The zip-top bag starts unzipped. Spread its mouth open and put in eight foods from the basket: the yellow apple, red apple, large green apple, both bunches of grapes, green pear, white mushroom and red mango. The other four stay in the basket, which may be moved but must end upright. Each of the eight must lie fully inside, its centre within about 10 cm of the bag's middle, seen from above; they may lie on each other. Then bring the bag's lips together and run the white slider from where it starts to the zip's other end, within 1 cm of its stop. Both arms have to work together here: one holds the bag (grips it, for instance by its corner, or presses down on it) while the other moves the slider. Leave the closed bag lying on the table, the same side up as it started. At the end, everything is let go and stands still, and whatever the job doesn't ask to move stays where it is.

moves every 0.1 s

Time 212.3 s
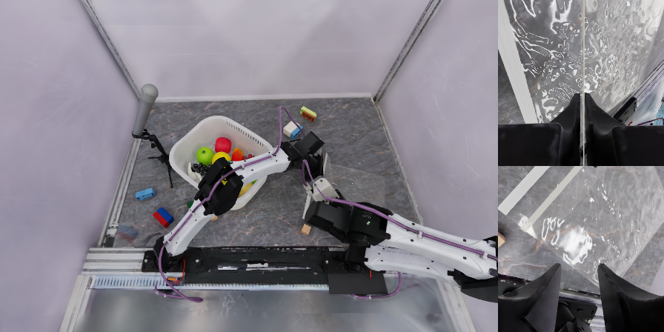C560 R562681312512574566580454538037 L564699344567574504573436477002

R478484502525513495500 L505486501502487507499
R477482502523508498500 L503490501502488507499
R475487503523505497500 L503490500502487508499
R478492504522504497500 L503492499502485509499
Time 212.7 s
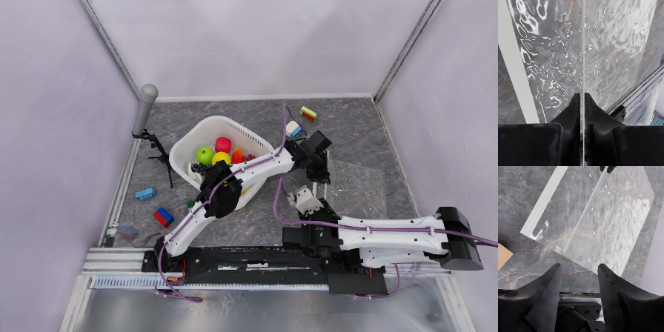C560 R556683310524561575574438526037 L567693344563576512577439484002

R483494506520502498500 L501496498501482510499
R488497509517501500500 L501499496500480510499
R496499513515500502500 L499505494499480510499
R501502514513498501500 L498507495499479510499
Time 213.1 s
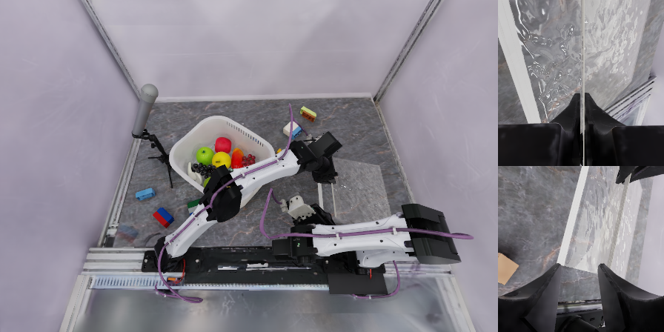C560 R554686311529551581570431518037 L569688342557579522582442496002

R503507513512498499500 L497507496499479509499
R500506513511498500500 L497507498500481509499
R497504512510498501500 L496507499500483508499
R495499511509498503500 L495508501500488507499
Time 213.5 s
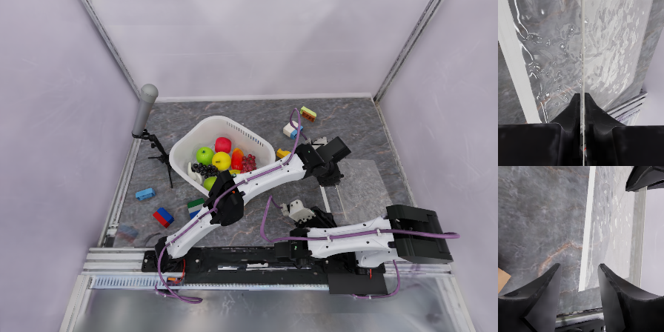C560 R557691312531546583566427516037 L571687340550581529583445508002

R495497510508498503500 L493511502500491507499
R496497510508498503500 L492512502501494506499
R497497510508498501500 L494511503501496505499
R497498510508498501500 L495511502501497505499
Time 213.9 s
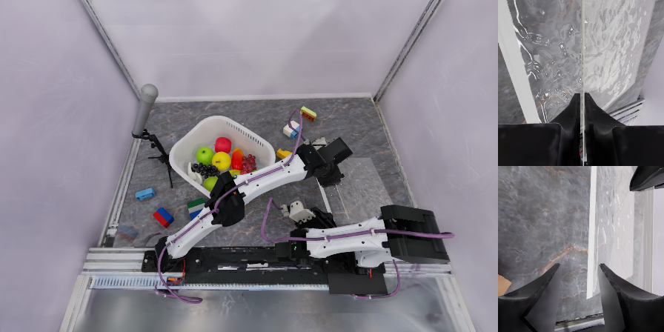C560 R557694313531544584565426515037 L570687340548582531584447513002

R497498510508498501500 L495511501501498505499
R496496509508498501500 L496510501501499504499
R495494508507498502500 L497507500
R494491507506498503500 L499502500
